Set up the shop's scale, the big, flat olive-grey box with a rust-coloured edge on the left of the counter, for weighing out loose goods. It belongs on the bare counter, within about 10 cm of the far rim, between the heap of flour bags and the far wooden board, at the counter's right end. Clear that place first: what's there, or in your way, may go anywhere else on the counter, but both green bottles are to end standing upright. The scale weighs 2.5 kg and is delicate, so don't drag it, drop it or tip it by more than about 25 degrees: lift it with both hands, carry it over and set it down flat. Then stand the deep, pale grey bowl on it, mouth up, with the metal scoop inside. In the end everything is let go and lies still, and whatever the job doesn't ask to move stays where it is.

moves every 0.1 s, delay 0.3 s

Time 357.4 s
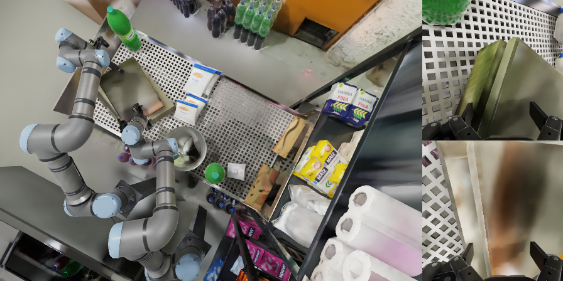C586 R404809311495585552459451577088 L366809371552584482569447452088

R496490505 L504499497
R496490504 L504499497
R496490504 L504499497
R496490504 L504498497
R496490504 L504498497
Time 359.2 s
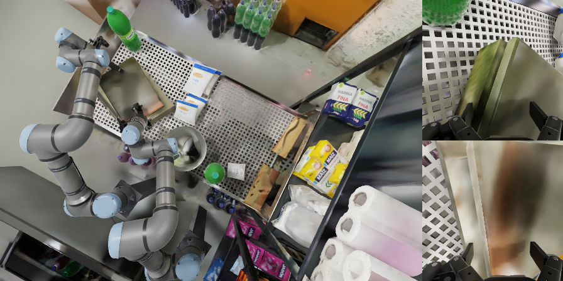C586 R404809312495585552459451577088 L366808371552584482569447452088

R496488505 L504498497
R496489505 L504498497
R496490505 L504499497
R496490505 L504499497
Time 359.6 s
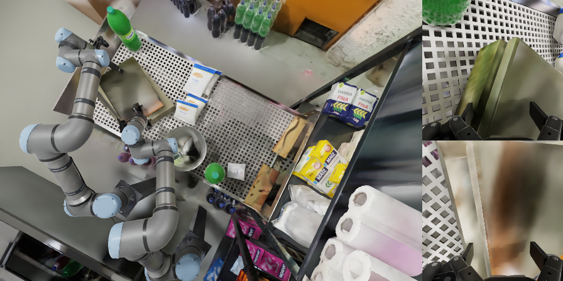C586 R404809311495585552459451577088 L366808371552584482569447452088

R496490505 L504499497
R496490505 L504498497
R496490505 L504498497
R496490505 L504499497
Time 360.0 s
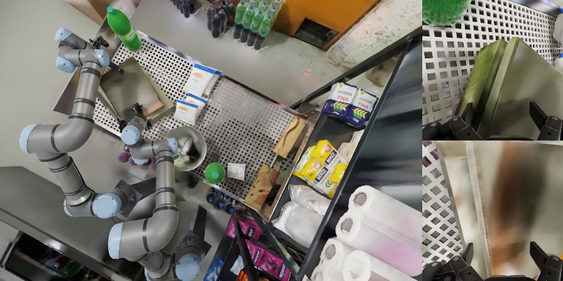C586 R404808311495585552459451577088 L366808371552584482569447452088

R496490505 L504500497
R496490505 L504499497
R496491504 L504499497
R496491504 L504499497
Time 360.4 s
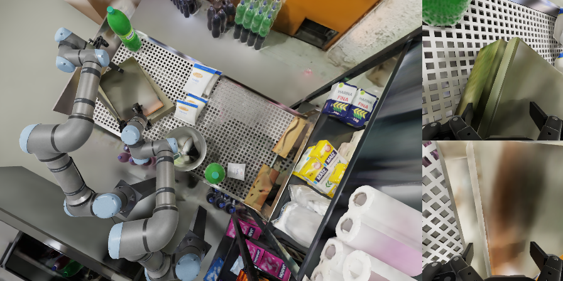C586 R404808311495585552459451577088 L366808371552584482569447452088

R496491504 L504500496
R496491504 L504500496
R496491504 L504499497
R496490505 L504498497
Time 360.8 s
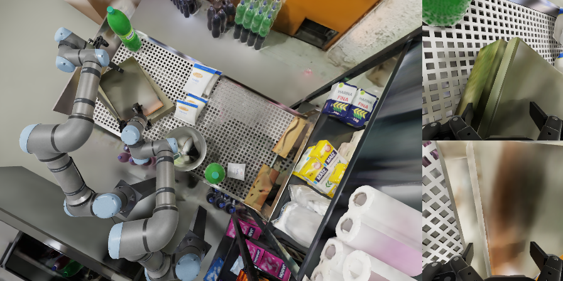C586 R404808312495585552459451577088 L366808371552584482569447452088

R496490505 L504498497
R496490505 L504499497
R496490505 L504499497
R496490505 L504499497
R496491504 L504498497
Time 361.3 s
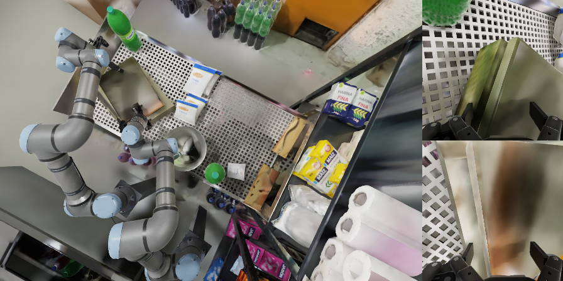C586 R404808311495585552459451577088 L366808371552584482569447452088

R496491504 L504498497
R496491504 L504500496
R496491504 L504500496
R496491504 L504499497
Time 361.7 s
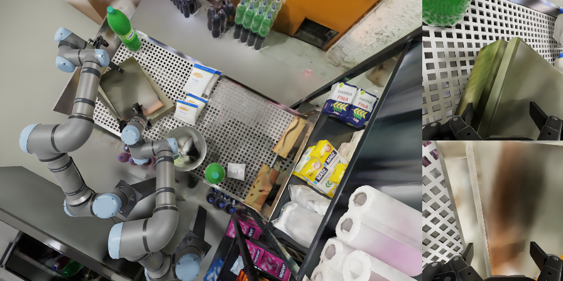C586 R404808312495585552459451577088 L366808371552584482569447452088

R496490505 L504498497
R496490505 L504498497
R496490505 L504499497
R496490505 L504499497
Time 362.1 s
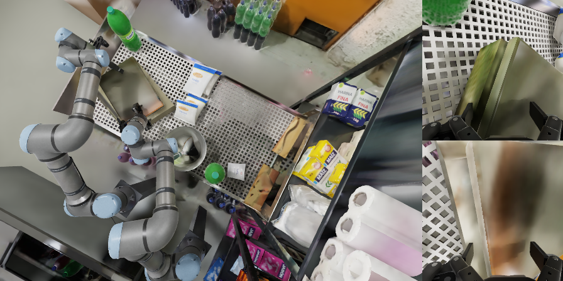C586 R404808311495585552459451577088 L366808371552584482569447452088

R496490505 L504499497
R496491504 L504498497
R496491505 L504498497
R496491504 L504499496
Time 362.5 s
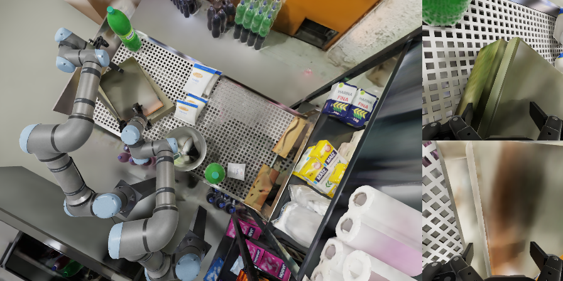C586 R404808311495585552459451577088 L366808371552584482569447452088

R496491504 L504500497
R496490504 L504499497
R496490505 L504499497
R496490505 L504498497
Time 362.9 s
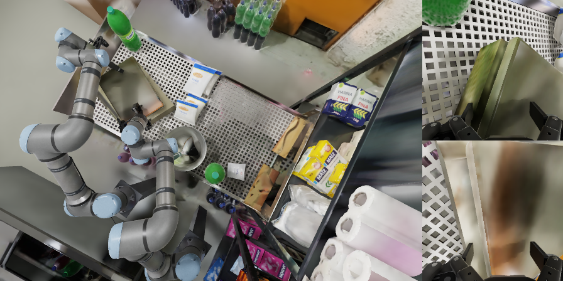C586 R404808311495585552459451577088 L366808371552584482569447452088

R496490505 L504499497
R496490505 L504499497
R496489504 L504498497
R495488504 L503496496
R495487504 L503495496
R495486503 L503495495
R494486503 L502494495
